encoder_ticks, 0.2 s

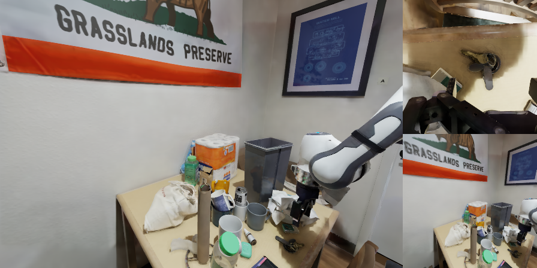R joints -4 -1 -5 -150 -1 149 -8, 425 -71 134, 0 0 -100, 3 100 0, 88. Camera 251 565 589, 76 -60 -23, -61 -79 2
2001,2041,1987,338,2037,3748,1958,88

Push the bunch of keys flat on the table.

done
